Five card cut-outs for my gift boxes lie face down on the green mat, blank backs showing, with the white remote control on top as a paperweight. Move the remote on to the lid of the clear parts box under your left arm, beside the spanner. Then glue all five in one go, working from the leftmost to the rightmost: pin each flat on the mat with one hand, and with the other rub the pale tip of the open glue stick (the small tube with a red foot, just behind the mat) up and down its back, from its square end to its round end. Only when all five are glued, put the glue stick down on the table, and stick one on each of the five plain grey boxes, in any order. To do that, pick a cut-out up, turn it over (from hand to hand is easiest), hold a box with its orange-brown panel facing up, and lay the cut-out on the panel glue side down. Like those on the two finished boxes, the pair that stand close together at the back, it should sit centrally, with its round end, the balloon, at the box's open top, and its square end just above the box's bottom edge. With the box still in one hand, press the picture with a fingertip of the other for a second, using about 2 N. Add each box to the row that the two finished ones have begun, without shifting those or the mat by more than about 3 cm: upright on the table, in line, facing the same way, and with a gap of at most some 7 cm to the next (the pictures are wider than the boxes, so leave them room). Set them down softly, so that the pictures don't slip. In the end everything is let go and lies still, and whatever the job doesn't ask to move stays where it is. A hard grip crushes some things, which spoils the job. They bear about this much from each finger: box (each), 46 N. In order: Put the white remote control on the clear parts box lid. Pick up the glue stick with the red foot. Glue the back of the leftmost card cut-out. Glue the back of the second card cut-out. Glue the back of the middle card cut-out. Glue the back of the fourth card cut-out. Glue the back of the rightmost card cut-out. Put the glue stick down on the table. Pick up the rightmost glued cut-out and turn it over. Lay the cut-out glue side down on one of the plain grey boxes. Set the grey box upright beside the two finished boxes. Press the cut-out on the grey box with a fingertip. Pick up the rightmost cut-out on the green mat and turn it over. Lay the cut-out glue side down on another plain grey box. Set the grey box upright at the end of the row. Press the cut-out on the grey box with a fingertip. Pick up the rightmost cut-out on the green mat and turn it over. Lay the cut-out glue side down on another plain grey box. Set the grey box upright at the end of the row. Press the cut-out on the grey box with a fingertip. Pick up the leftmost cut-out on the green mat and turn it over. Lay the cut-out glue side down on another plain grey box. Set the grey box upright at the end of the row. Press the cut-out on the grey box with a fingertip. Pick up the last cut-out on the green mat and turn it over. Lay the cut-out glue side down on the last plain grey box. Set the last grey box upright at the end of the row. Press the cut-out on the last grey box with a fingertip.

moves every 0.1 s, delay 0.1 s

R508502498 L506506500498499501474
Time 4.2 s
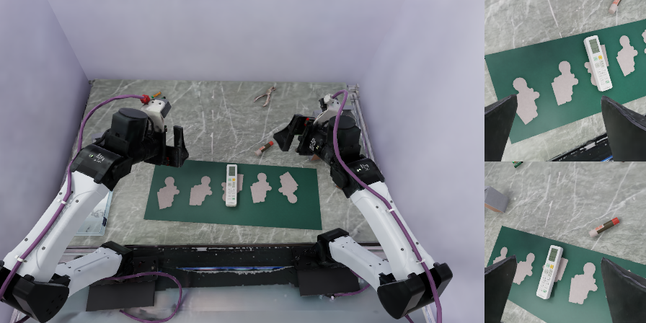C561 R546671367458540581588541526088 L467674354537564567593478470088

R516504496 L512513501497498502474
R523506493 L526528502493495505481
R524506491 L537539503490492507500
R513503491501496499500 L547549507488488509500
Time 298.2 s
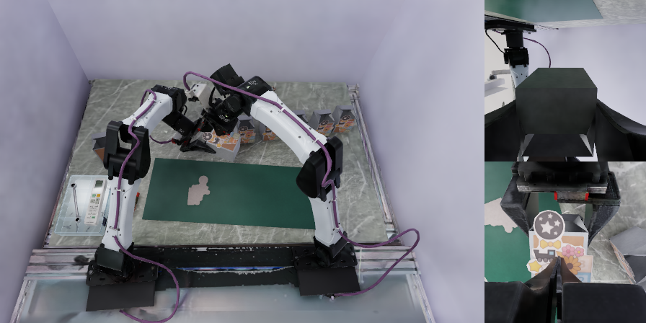C561 R494692381451585518536501593000 L495708380576557470537500593063

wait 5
R500503500
R500504500
R500506501
R499505501
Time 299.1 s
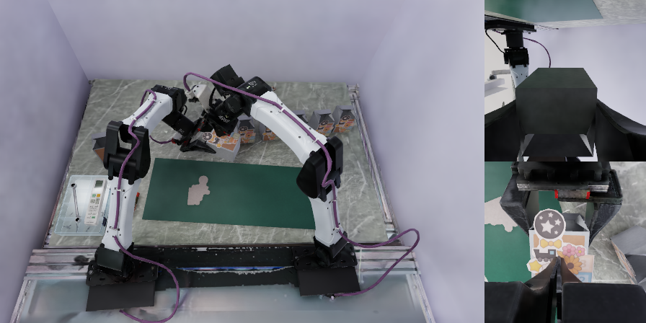C561 R495693380451585517536501593000 L495708380576557470537500593063

R498505502
R498504502
R498504502
R500500500
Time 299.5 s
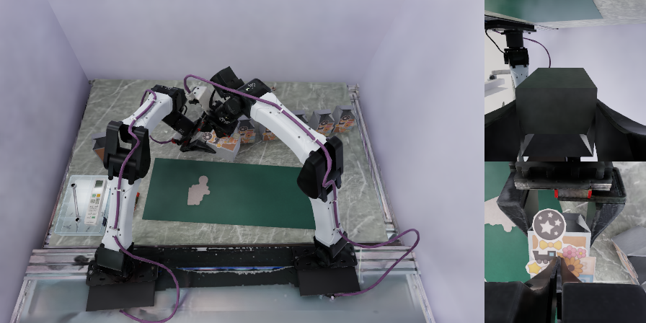C561 R495694380451586517536501593000 L495708380576557470537500593063

hold
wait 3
R500501500
hold
hold
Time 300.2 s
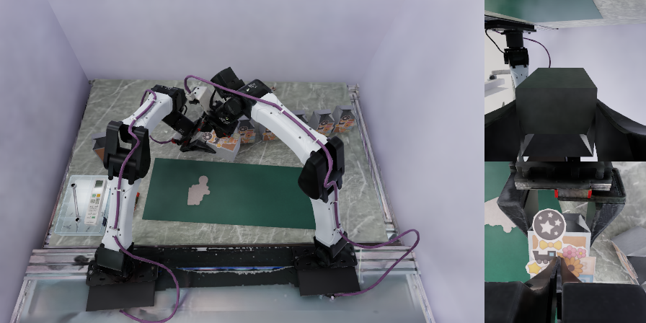C561 R495694380451585518536501593000 L495708380576557470537500593063

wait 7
R500502500
hold
hold
hold
hold
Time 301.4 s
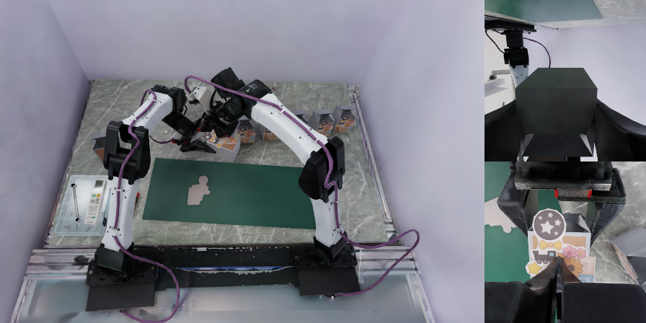C561 R495694380450585518536501593000 L495708380576557470537500593063

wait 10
R499493499
R497484499
R498478500
R499474502499499499500
R501484500 L499500500504502503490
R502496497497500497500 L499500500508505506490
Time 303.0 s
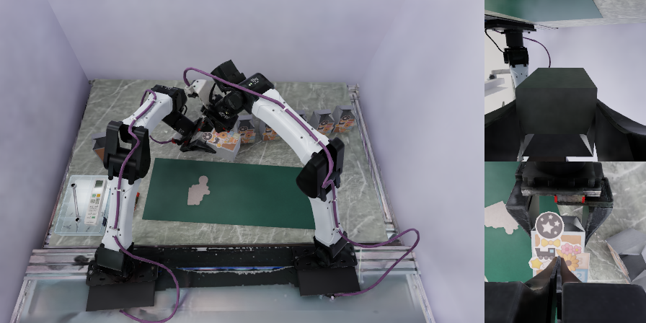C561 R494687382449584520536499593000 L495708380577557470537500593063

R506501494496500496500 L497501501517511512490
R507496495497499497500 L495503502525516518490
R511488495497500499500 L490507504533520526490
R514481495497500502500 L486512506537523531490
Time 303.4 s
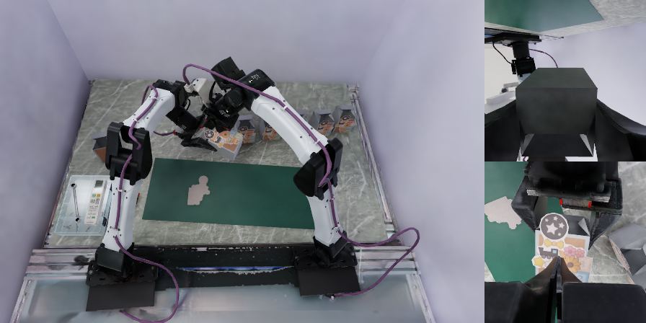C561 R495686380451585518536501593000 L497706381570566473545488588063

R521480491491502508540 L481513510540524534490
R528478488486504513540 L477510516543525535490
R535480483479508522540 L474506522545524536490
R535481479473510530540 L472503529547524537490
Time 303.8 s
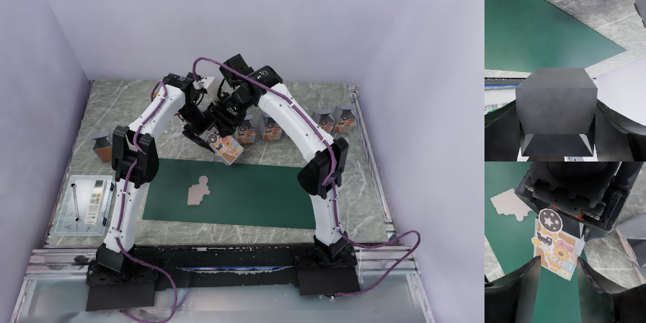C561 R501685379448585511538512592040 L496709381545588484569477569063

R531485476469512536540 L473499537549523537490
R524485480469512541533 L472500540549523538490
R520487481468512543511 L473500544548521538490
R519485481468511544505 L474499549548519537490
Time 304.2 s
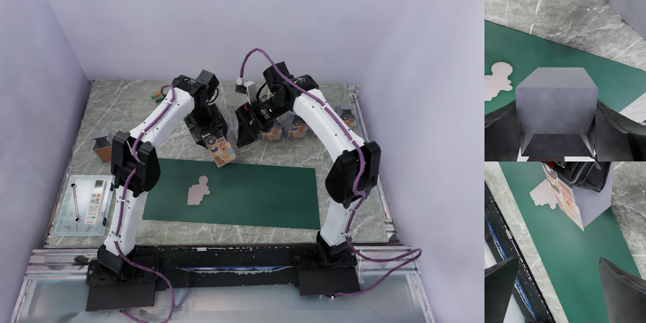C561 R516688372428569497545550574085 L493709384518598513590478539062

R517481483471510542500 L482497556544514532490
R517478485474509540500 L490495561540510527490
R512475489481506534500 L500495564531505519490
R509474492486503528500 L505501561523501514490
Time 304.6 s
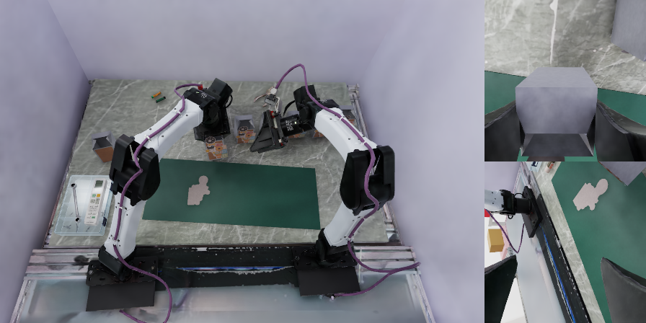C561 R524691366408540494533583544087 L492710393500591542598493516062

R503473497494500520500 L506507553515499510490
R500476498498499514500 L504512543511497509490
R499479498500498509500 L498509528508497508490
R500482498501498507500 L494503519507497507490
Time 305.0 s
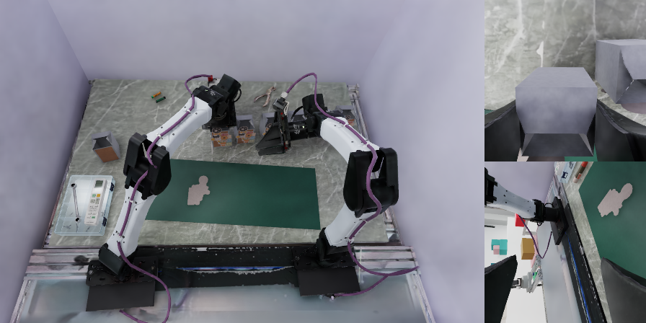C561 R526689365403524494521591535087 L496712404498586551599495512062

R500484498501498505500 L491501513507497507490
R500486499501499505500 L491500513507496507490
R500487499501499504500 L491500513507496507490
R501489500 L491500513506496506490
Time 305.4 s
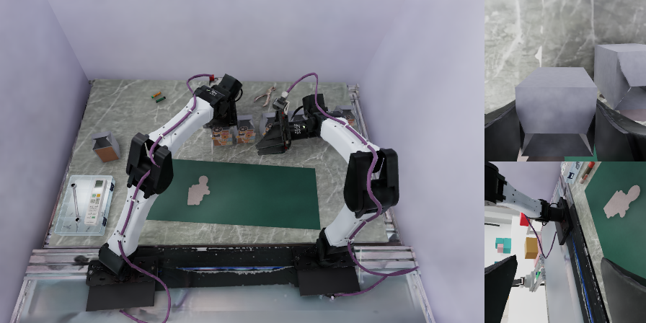C561 R525687365402521493517592535087 L496712405497585552599496512063

R501493501 L492501512506497506490
R500497502 L494501511505497504490
L495501509504498503490
L497501506503498502490
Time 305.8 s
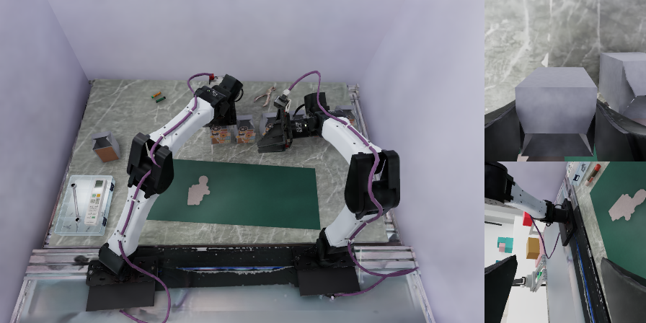C561 R526684365402518493515592537087 L495712407492583555599500514063

L499500503
hold
hold
R500502500 L501501499
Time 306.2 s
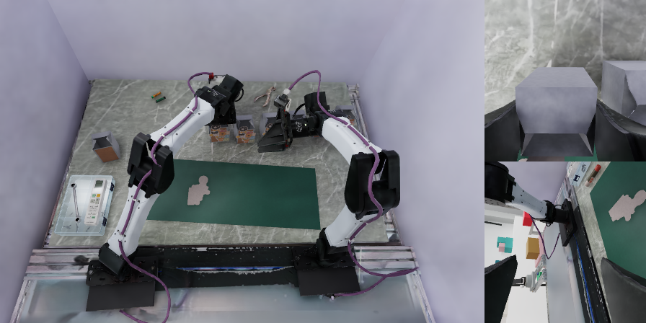C561 R526684365402518493515592537087 L494712409490581557599501515063

R500502500 L501501498
L501501499
L501501499
L501501499
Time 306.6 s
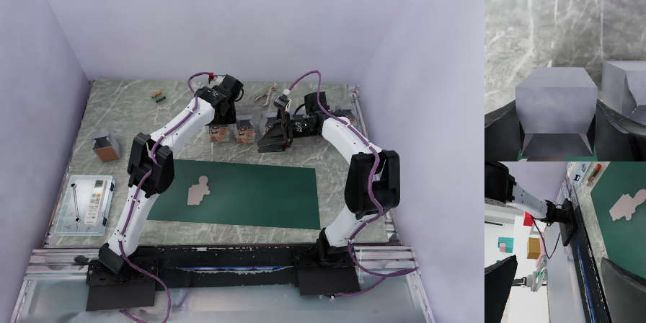C561 R526684365402518493515592536087 L494712409490581557599501515063

hold
R500502501
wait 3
R500502500
hold
L501504500
L501507501
L500513503
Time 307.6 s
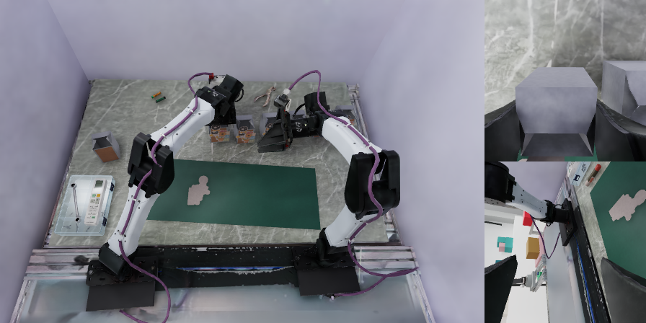C561 R526684365402518493515592537087 L494713409490582557599501515063

L500516504499501499490
L500518504
L499518503
L497517503
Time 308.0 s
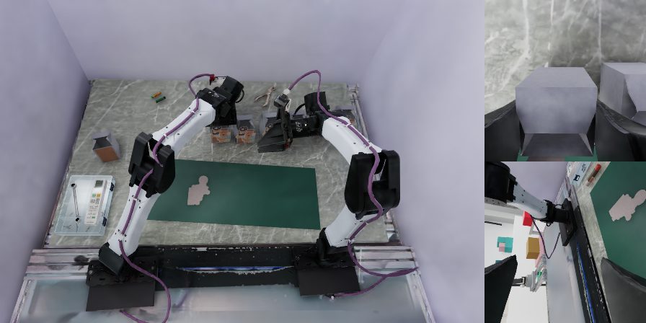C561 R526684365402518493515592537087 L495715410491582557599501515063

L497516503
L496516503
L496515502
L496514501
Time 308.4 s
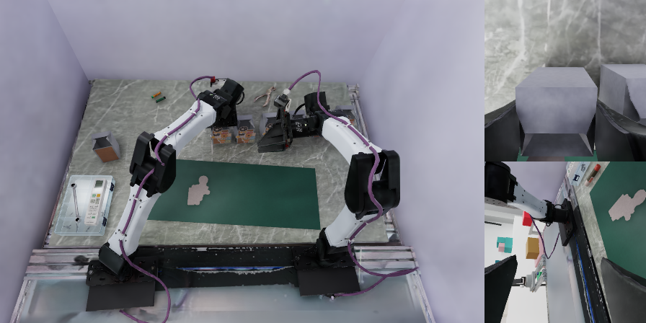C561 R526684365402519493515592537087 L496718410492582557599500514063

L496513501
L496511501
L495510501
L495509500
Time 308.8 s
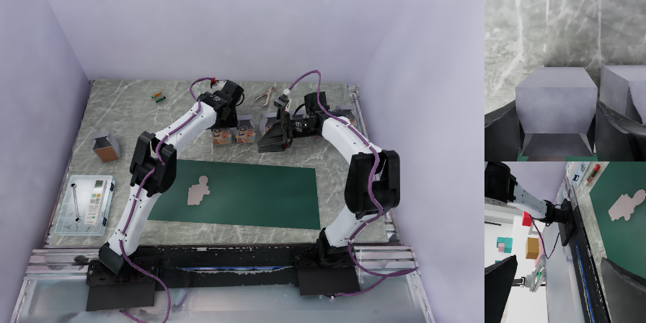C561 R526684365402519493515592537087 L496719410492582557599500514063

L495509500
L495508500
L495508500
L496507500
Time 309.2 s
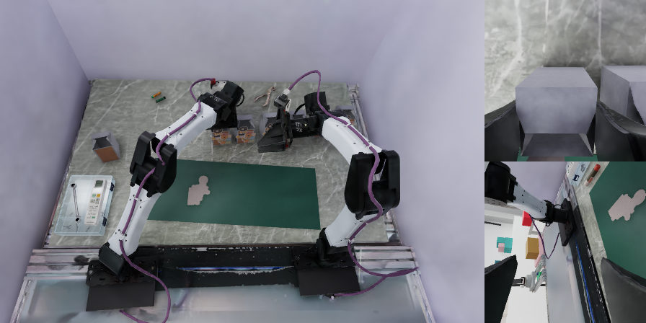C561 R526684365402519493515592537087 L496720410492582557599500514063

L497504501
L497501501
L498500501
L498501500
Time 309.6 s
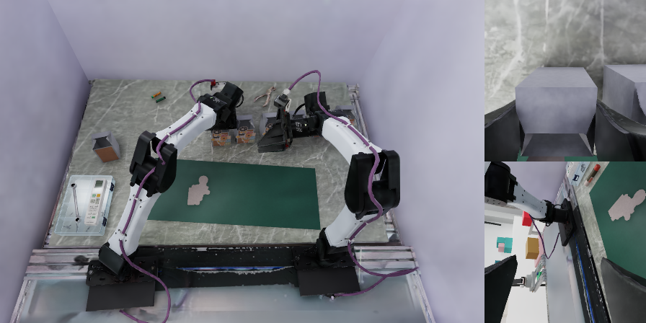C561 R526684365402519493515592537087 L496721410492582557599500513063

hold
hold
L499501499499499500517
L499501499499499500517
L499500499499499500515
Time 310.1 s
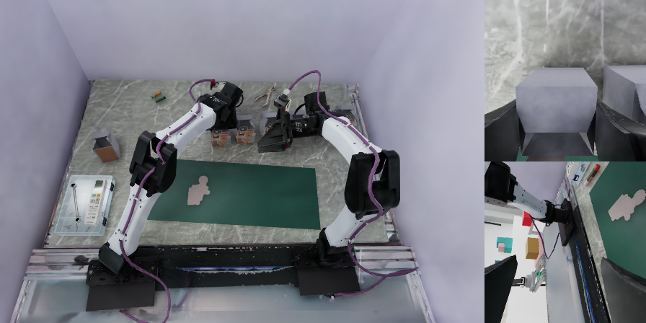C561 R526684365402519493515592537087 L495721410492582557599500514071

hold
hold
L501499498
L501498499
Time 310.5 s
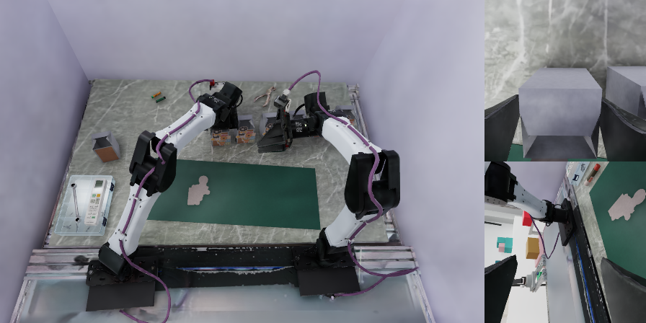C561 R526684365402519493515592536087 L495722410491582556599501514078

L502497500
L503497501
L503497502
L502497502
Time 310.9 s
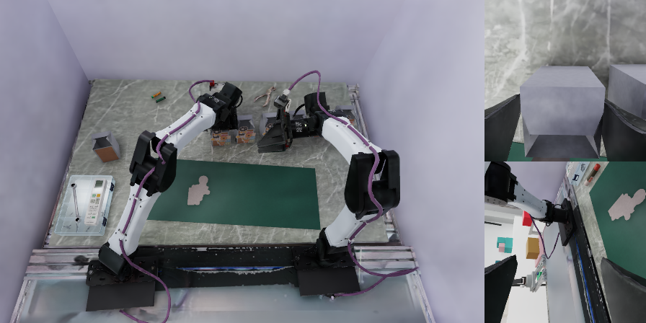C561 R526684365402519493515592536087 L494722410491583555599502514078

L501493499
L501490495
L502481489
L502472484
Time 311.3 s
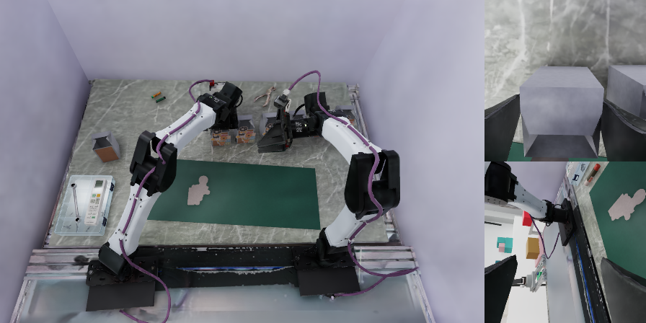C561 R526684365402519493515592536087 L494722410491583555599501515078

L504460476
L506448471503501499500
L505443465503502499500
L501446462503502499500
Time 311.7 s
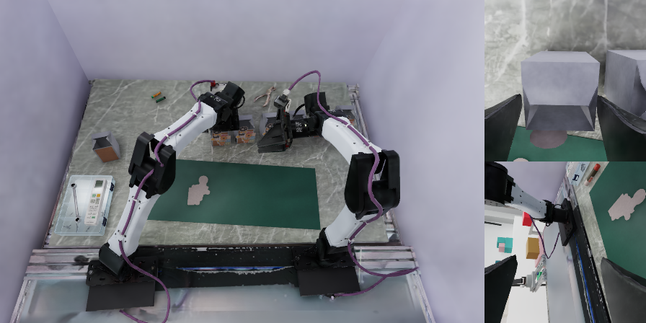C561 R526684365402519493515592536087 L496717404491584554599501514078

L493464455498507502507
L487481449494512504507
L481503439488523506505
L478516432484532506500
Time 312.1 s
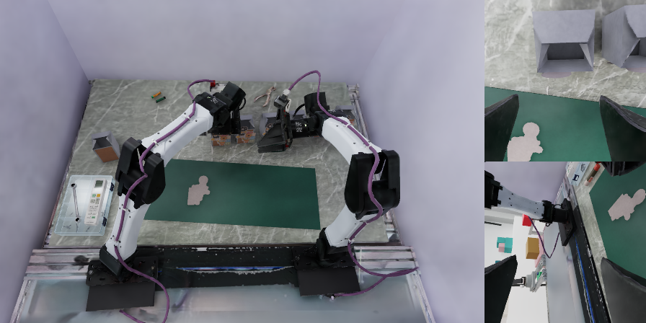C561 R526684365402519493515592536087 L495708392494586551600502508085

L478524428481540505500
L480525430481544503500
L482527435482545502500
L482530437482544501500
